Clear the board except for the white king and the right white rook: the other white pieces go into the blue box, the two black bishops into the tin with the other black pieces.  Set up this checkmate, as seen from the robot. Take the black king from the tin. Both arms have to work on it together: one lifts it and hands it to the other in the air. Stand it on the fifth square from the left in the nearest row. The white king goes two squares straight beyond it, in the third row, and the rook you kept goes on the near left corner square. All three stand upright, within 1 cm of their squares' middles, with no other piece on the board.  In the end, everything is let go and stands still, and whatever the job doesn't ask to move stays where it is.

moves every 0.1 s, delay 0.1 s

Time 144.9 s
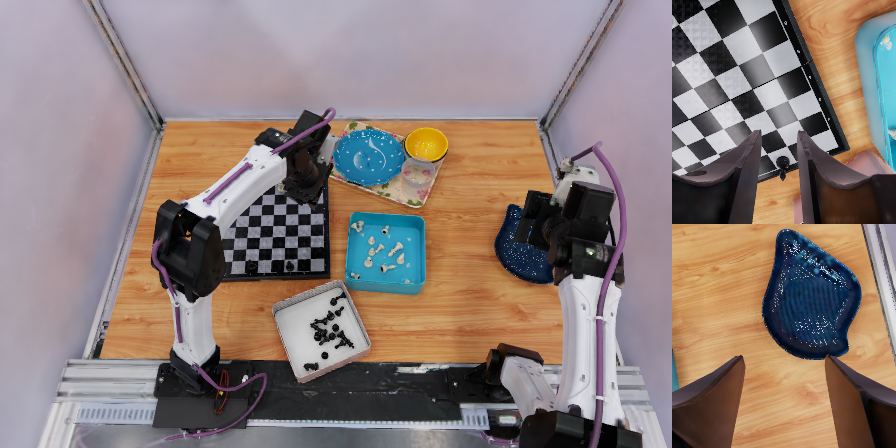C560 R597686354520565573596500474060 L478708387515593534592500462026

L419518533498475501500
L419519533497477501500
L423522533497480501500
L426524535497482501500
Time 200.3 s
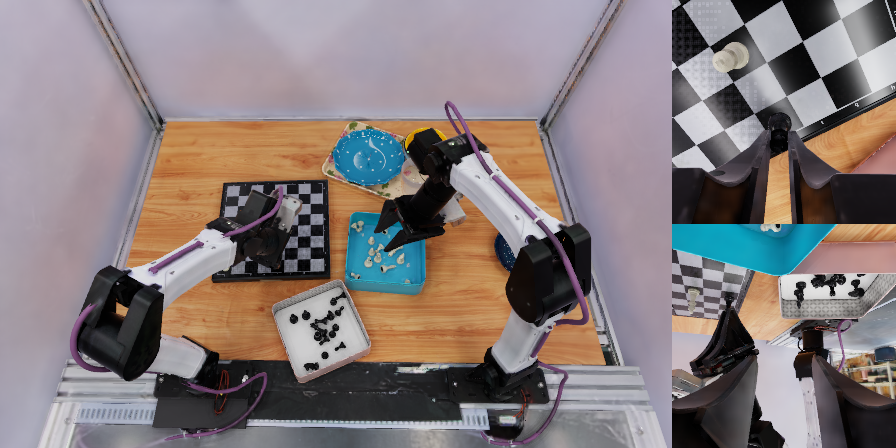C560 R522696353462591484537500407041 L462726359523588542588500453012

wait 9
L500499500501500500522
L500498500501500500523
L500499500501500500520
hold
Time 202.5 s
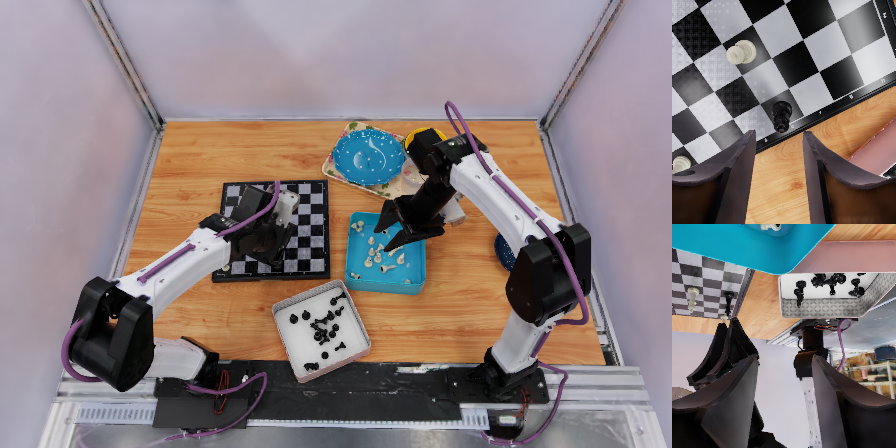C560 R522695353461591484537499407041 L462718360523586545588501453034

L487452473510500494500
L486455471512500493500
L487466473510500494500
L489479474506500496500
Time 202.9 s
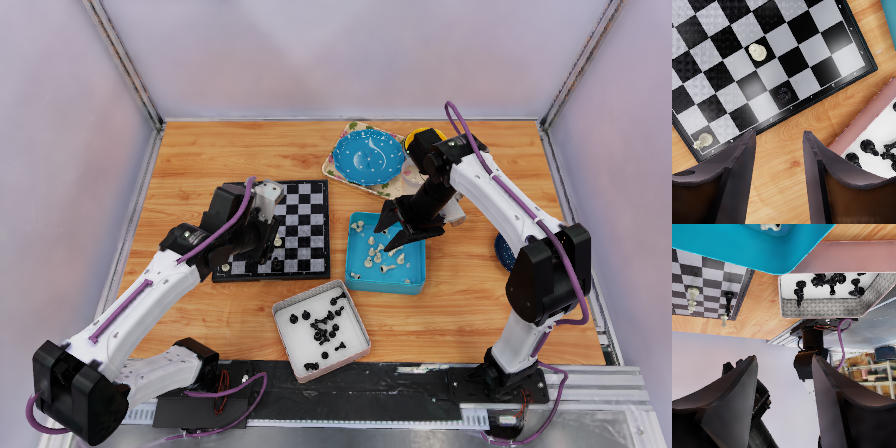C560 R522695353461591484537499407041 L459699354531574560588501453034

L492494480500501499500
L494502485497501501500
L497507491495500502500
L499509494495501502500
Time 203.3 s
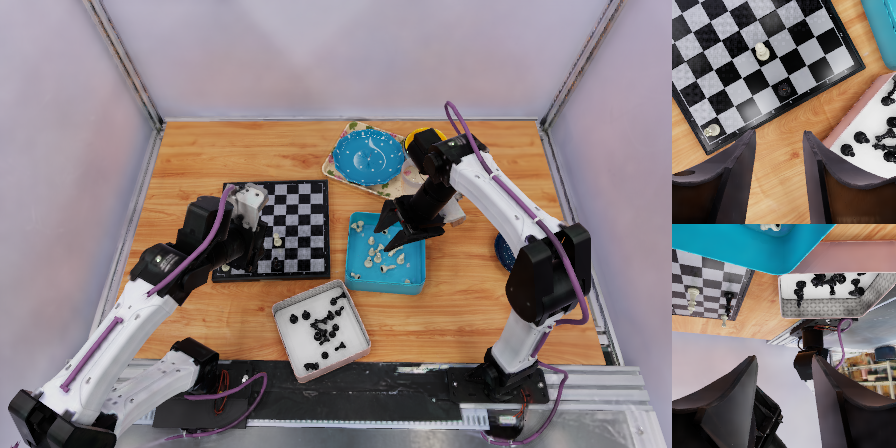C560 R522696353461591484537499407041 L456692349534568565589501453034

L500508496496500501500
L500506498497500501500
L501506498497500501500
L500506498497500501500
L500506498497500501500
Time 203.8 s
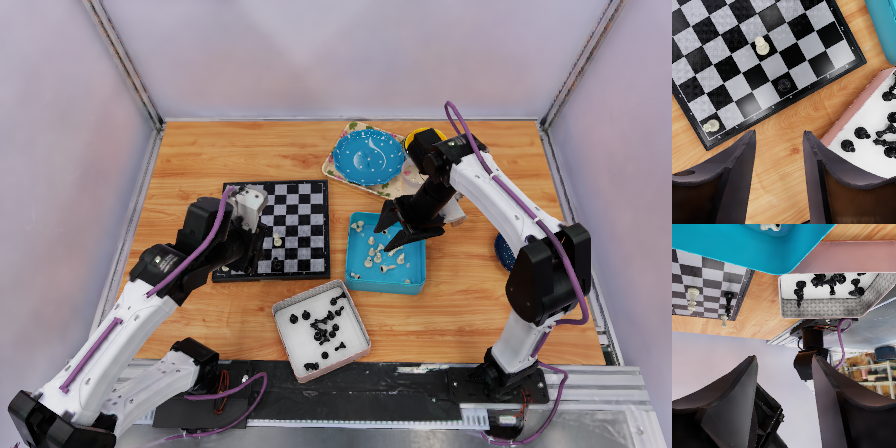C560 R522696353461591484537499407041 L456693349533569564588501453034

L500505499
L500504499
L500503499
hold
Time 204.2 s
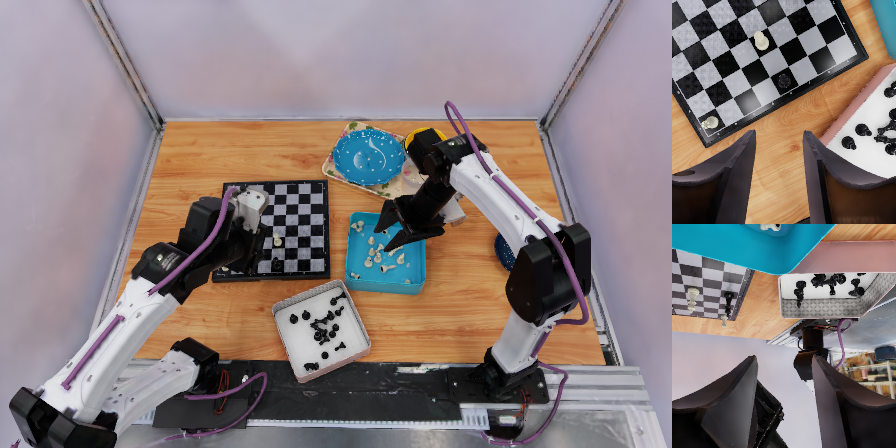C560 R522696353461591484537499407041 L455694348532571563588501453034

hold
hold
hold
hold
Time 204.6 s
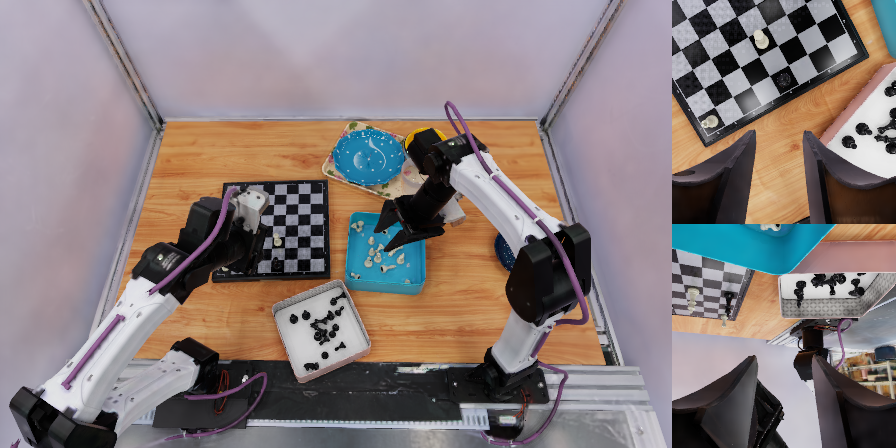C560 R522696353461591484537499407041 L455694348532571562588501453034

hold
hold
hold
hold
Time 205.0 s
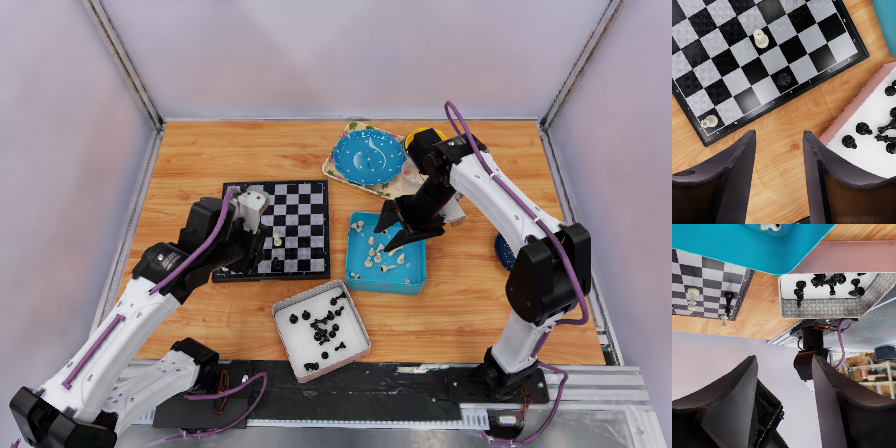C560 R522696353461591484537499407041 L455695348532571562588501453034

hold
hold
hold
hold
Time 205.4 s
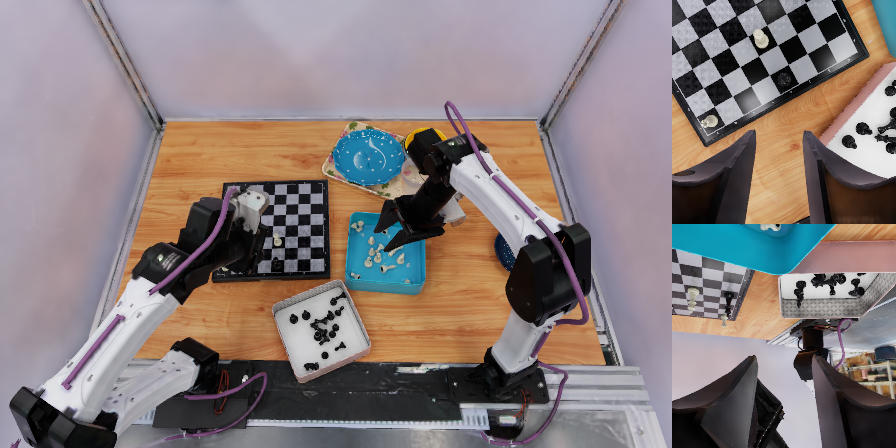C560 R522696353461591484537499407041 L455695348532571562588501453034

done
